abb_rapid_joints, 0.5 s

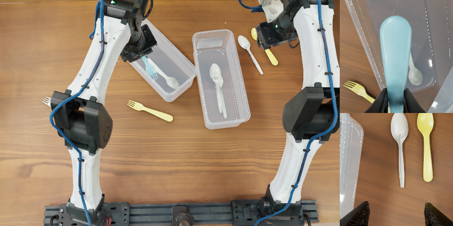R joints -2 129 130 -79 -3 -21, 478 -267 161, 19 4 -98, 31 -95 2, 50. L joints -18 127 127 -79 2 -42, 449 105 152, 15 -9 -99, 42 -89 15, 14. Camera 21 29 903, 31 0 -95, -2 -100 0
T_ROB_R: MoveAbsJ [-2.3,128.8,129.6,-79.0,-2.8,-20.7], vmax, fine, tool0;
T_ROB_R: g_MoveTo 49.9;
T_ROB_L: MoveAbsJ [-18.4,127.3,126.9,-78.9,2.5,-42.5], vmax, fine, tool0;
T_ROB_L: g_MoveTo 13.6;

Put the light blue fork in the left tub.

T_ROB_R: MoveAbsJ [-7.9,135.8,131.0,-72.7,-5.8,-30.5], vmax, fine, tool0;
T_ROB_R: g_MoveTo 50.6;
T_ROB_L: MoveAbsJ [-21.2,131.3,129.0,-72.4,4.9,-59.1], vmax, fine, tool0;
T_ROB_L: g_MoveTo 0.0;
